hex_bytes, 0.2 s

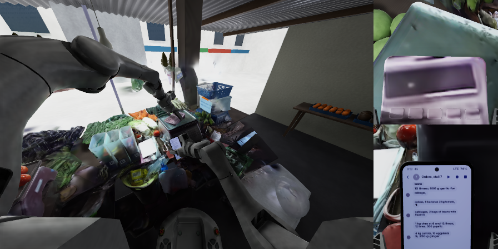R -65 563 535, -43 64 64, 83 1 55, 104. L -90 416 739, 28 85 44, 84 1 -54, 114. Base. Camera 722, 0 55 83, 100 0 0

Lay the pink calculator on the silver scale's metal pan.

7FE80387A80080080020E7BD7FF86380180180016D800800800
